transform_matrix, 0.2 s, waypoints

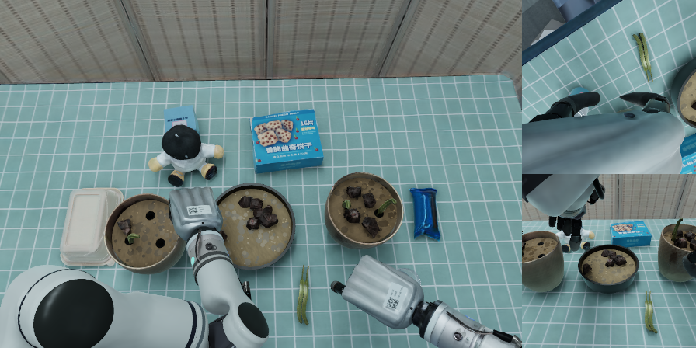R 275 -196 150, 0 0 -100, 50 87 0, 26, tips 1 104 120, -9 130 143, -13 84 77, -31 89 70, -47 89 61. L 418 92 137, 0 -1 -100, 97 23 0, 37, tips -2 92 127, 14 125 152, 17 85 87, 30 82 75, 47 84 65. Camera 220 -23 861, 39 0 -92, -3 -100 -1
right matrix: -0.868 0.497 0.001 0.275 0.497 0.868 -0.003 -0.196 -0.003 -0.002 -1.000 0.150; gripper: 0.026; thumb: 0.001 0.104 0.120; index: -0.009 0.130 0.143; middle: -0.013 0.084 0.077; ring: -0.031 0.089 0.070; little: -0.047 0.089 0.061
left matrix: -0.233 0.973 0.001 0.418 0.972 0.233 -0.009 0.092 -0.009 -0.001 -1.000 0.137; gripper: 0.037; thumb: -0.002 0.092 0.127; index: 0.014 0.125 0.152; middle: 0.017 0.085 0.087; ring: 0.030 0.082 0.075; little: 0.047 0.084 0.065

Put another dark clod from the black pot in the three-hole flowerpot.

right matrix: -0.867 0.498 0.000 0.275 0.498 0.867 -0.003 -0.196 -0.002 -0.002 -1.000 0.150; gripper: 0.032
left matrix: -0.327 0.945 0.000 0.412 0.945 0.327 -0.002 0.071 -0.002 0.000 -1.000 0.097; gripper: 0.044
